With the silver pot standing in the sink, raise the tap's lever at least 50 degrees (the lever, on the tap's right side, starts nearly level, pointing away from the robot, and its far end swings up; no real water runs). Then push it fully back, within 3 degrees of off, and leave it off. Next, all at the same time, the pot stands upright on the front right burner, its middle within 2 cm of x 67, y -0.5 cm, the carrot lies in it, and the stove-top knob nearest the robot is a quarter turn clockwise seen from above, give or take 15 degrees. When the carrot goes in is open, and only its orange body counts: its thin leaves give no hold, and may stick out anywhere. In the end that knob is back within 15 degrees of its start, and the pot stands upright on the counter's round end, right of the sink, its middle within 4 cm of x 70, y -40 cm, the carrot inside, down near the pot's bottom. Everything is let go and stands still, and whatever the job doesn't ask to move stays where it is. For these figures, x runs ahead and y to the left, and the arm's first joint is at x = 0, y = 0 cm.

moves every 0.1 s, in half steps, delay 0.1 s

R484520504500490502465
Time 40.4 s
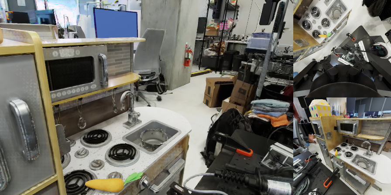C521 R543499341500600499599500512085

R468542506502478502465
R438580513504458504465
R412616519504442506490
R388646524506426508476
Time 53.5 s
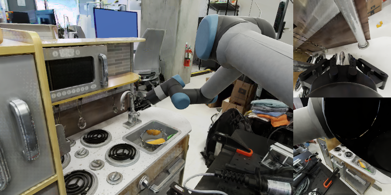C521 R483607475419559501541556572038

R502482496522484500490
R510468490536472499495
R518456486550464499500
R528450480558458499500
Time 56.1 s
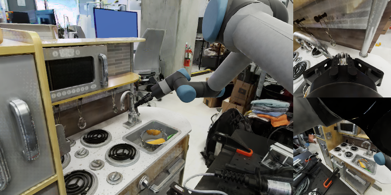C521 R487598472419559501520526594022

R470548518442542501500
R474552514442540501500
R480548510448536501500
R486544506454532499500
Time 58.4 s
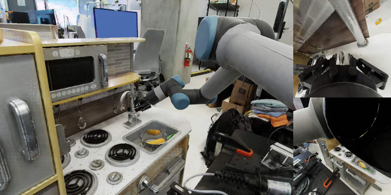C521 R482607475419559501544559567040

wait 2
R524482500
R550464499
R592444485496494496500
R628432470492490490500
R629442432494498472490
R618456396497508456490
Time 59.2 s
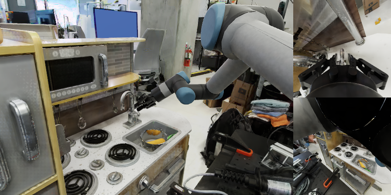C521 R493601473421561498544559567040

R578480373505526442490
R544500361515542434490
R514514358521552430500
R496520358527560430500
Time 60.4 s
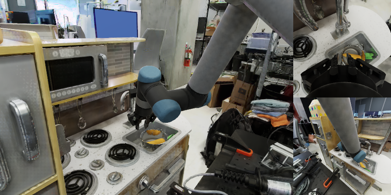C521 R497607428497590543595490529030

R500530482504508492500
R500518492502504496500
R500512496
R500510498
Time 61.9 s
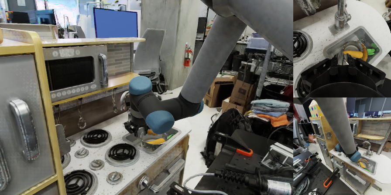C521 R497614427502590544596486523030

R503568538500512500500
R504558530500508500500
R504540522500506500470
R504524514500504500470
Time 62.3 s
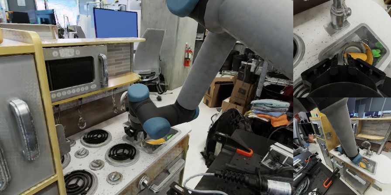C521 R497621431504590544597486519030

R502512508500502500470
R502506506
R502504502500500500482
R504502502500500500494
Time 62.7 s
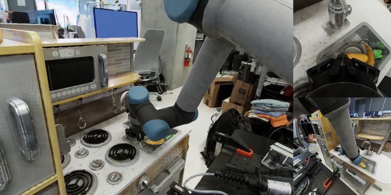C521 R497623432504590544597486519006

R504502500498500498493
R504502500498500498493
hold
hold
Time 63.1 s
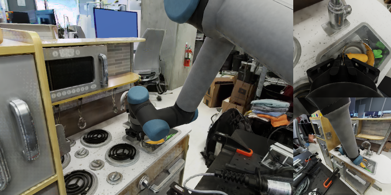C521 R497623433504590544597486519006

hold
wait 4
R502472498
R502440498
R502396498
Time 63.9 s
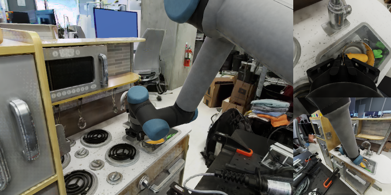C521 R497622433505590544597486519006

R500358498
R492344480502488502493
R483342462502474502493
R471374436502456502493
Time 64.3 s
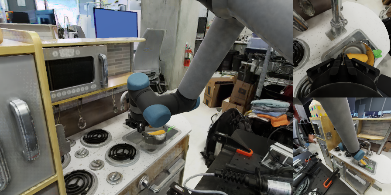C521 R497606432504590544597486521006

R461408415502442500494
R452442399500430500494
R448462389500424500494
R446476385500420500494
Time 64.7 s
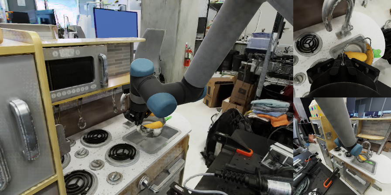C521 R493597422493590543589486544006

R446480383502420502494
R446484381502418502494
R444484381502418502494
R444484379502418502494
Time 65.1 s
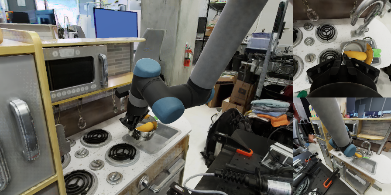C521 R486596408479590538570486571006

R444486379502418502494
R446488383502420502494
R448492387502422502494
R459512409502438502494
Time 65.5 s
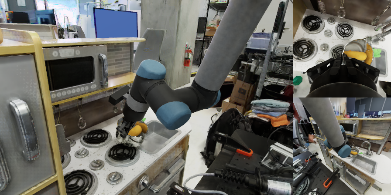C521 R480595394468590529542486590006

R467532428502452502494
R477538452502470502494
R488540470500482500494
R492530482500490500524
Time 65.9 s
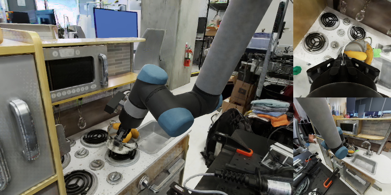C521 R477599386462590523525486596006

R496520490500494500524
R498514494500496500524
R498508494500498500524
R498504496500500500515
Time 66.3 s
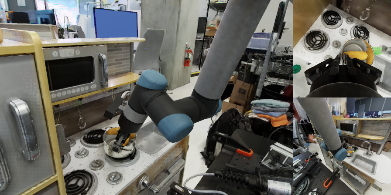C521 R476601385462590522523486596028

hold
hold
hold
hold
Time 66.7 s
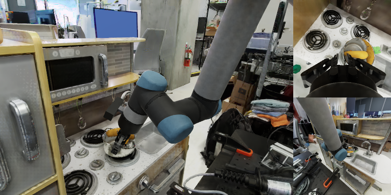C521 R476601385462590522523486596030

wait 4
R512472494
R524446488500498500500
R526438478500480490500
R524440470500462482500
R513456460498434470500
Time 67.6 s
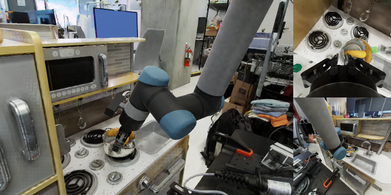C521 R478596383463590521519486597030

R507470454497414462500
R499482446497392452500
R493488442497378446500
R491500442499370446500
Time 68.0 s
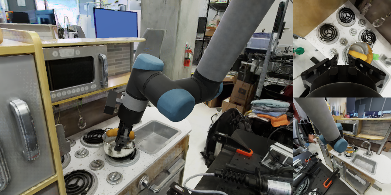C521 R479593377474596508480487597030

R491508442499366446500
R493528452501374456500
R495546460503382464500
R498560470504400476500
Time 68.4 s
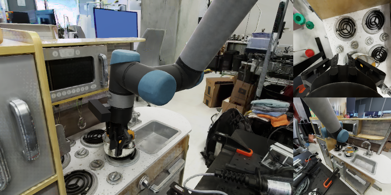C521 R477595371493600499431496572030

R498566478504416484500
R500554486504442492500
R500538490502464496500
R500522494502480498500
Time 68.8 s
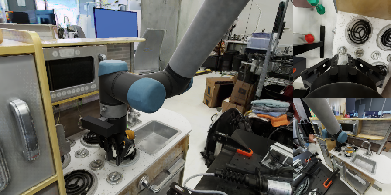C521 R477602368499600500412500547030

R500512498500490498500
R500506498
hold
hold
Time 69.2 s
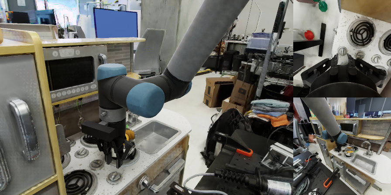C521 R477603368500600500410500543030

hold
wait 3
R502520500
R502542500
R502552500
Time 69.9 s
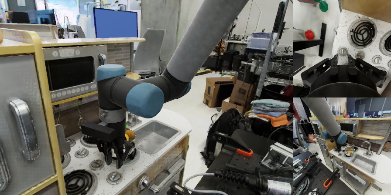C521 R477605368500600500409501543030

R500556500
R500548502
R500540502
R500526502500508502484
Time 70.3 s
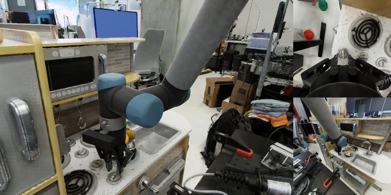C521 R477611368501600500409501543030

R500516502500514502484
R500508502500532502484
R500504502500548500490
R500502502500586500495
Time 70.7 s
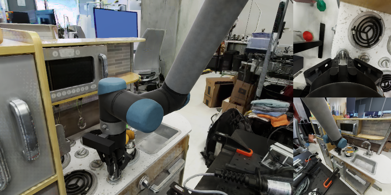C521 R477613368500600500413500550014

R500502502500618500500
R500500502500650500500
R500500502502670500500
R500500502502680500500
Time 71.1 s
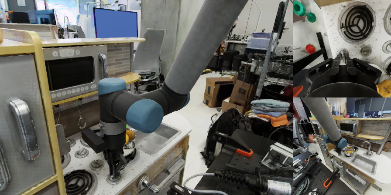C521 R477613368500600500448500585014

R500500502502686500500
R502500502500672500500
R502500500500660500500
R502500500500626500500
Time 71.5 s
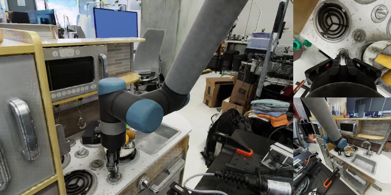C521 R477613368500600500515500599014

R502500500500594500500
R502500500500558500500
R502500500500534500500
R500500500500518500500
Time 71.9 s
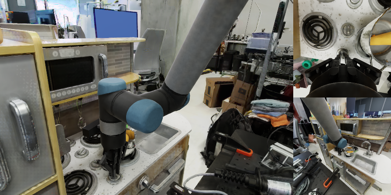C521 R477613368500600500550500586014

R500500500500508500500
hold
hold
hold
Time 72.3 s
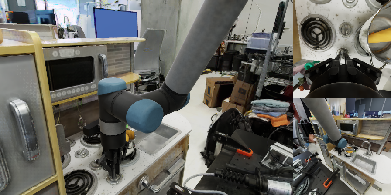C521 R477613368500600500553500585014

R502500500500482500500
R502500500500464500500
R500500500500422500500
R500500500500384500500
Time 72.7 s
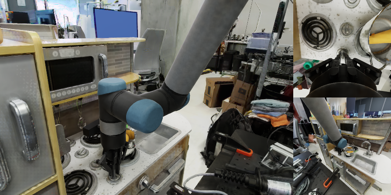C521 R477613368500600500545500589014

R500500500500352500500
R500500500500330500500
R500500500500318500500
R500500500500310500500
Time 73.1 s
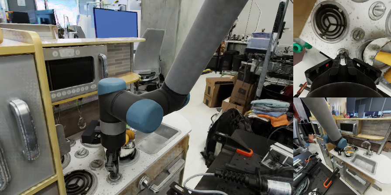C521 R477613368500600500487500599014

R500500500500316500500
R500500500500322500500
R500500500500344500500
R500500500500368500500
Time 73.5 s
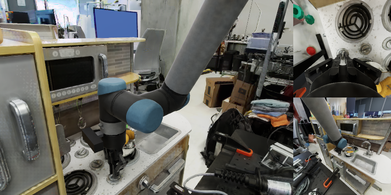C521 R477613368500600500426500568014

R500500500500404500500
R500500500500436500500
R500500500500462500516
R500498500500480500516
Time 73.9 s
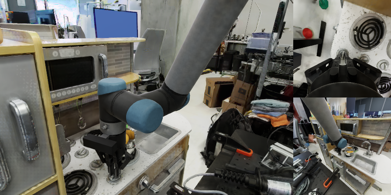C521 R477613368500600500406500535014

R500498500500490500516
R500498500500494500516
R500498500500496500505
hold
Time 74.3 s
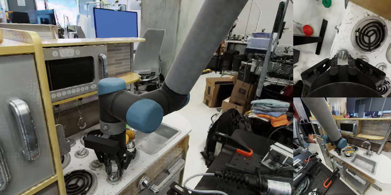C521 R477613368500600500405500531030

hold
R500472500500506500500
R500446502500512500500
R500432502498532502500
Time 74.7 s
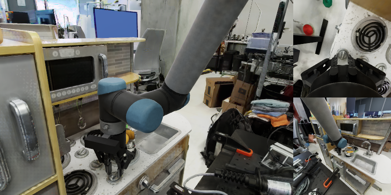C521 R477612368500600500405500531030

R502428504498550504500
R502426506496576504500
R504428508496596506500
R502426512496614506500
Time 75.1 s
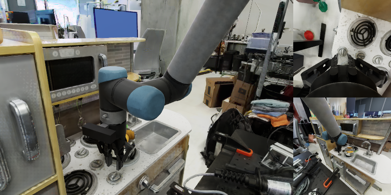C521 R477603368499600499414500551030

R502426516494626508500
R500430524496632510500
R496436532500636512500
R493450548506634516500
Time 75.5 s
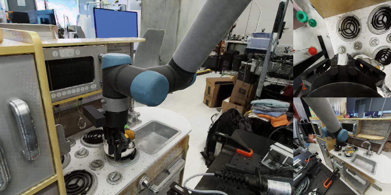C521 R477595370495600499451498587030

R487464560510634518500
R483478570516622518500
R481488574518612518500
R481496568518594516500
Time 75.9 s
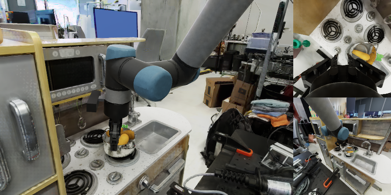C521 R476591377490599508502492600030

R483500562516578514500
R489502544512554510500
R492504528508534506500
R494504516504518504500
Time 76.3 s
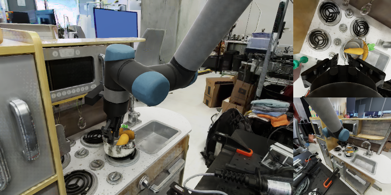C521 R474590384489598518532487594030

R496504508502510502500
R498502504
hold
hold
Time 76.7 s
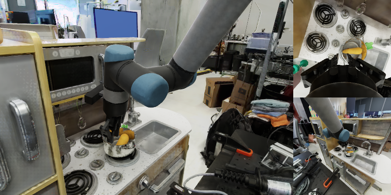C521 R474590385489598519536486592030

hold
hold
hold
hold
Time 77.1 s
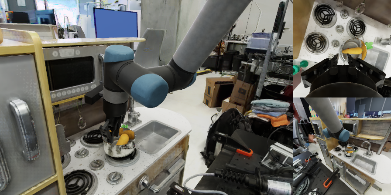C521 R474591385489598519536486592030

R494524502
R486546506
R482564510
R480572512
R484566510
R488556508
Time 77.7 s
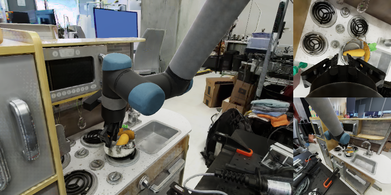C521 R471598386489598519536486592030

R492538506500500500470
R494524504500500500470
R496512504500500500470
R498506502
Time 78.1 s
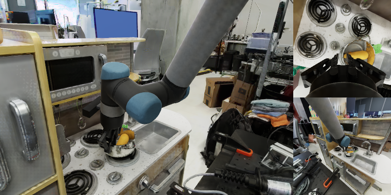C521 R470603387489598519536486592018

R500502502500500500482
R500500500500500500494
R500500500500500500494
R500500500500500500494
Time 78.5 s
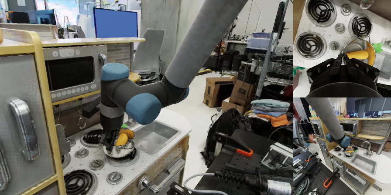C521 R470603387489598519536486592006

R508472504
R514444510
R555444545
R595450581
R628468616
R650480640500502500494
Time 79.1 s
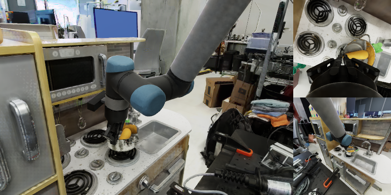C521 R477597393489598519536486592006

R656490658
R659494670
R655496678
R649496686500504500494
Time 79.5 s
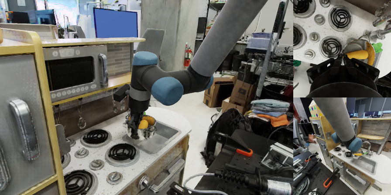C521 R496597412489598519537486592006

R645498690
R643500692
R643502692
R643502692
